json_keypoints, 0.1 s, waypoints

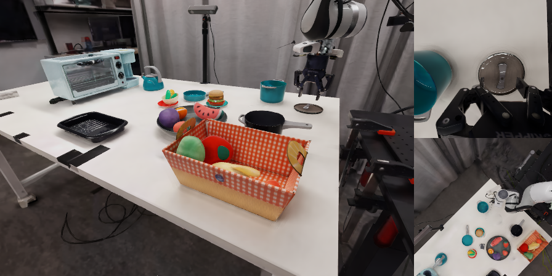R 325 -377 51, 1 -1 -100, -93 38 -1, 66. Camera 397 520 322, 35 -80 -49, -92 -38 -3
{"arm": {"points": [323.8, -376.7, 171.3, 364.8, -393.6, 51.8, 285.3, -361.3, 50.8]}}

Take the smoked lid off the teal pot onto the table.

{"arm": {"points": [319.2, -369.8, 244.7, 367.8, -390.6, 124.3, 268.5, -349.6, 125.1]}}
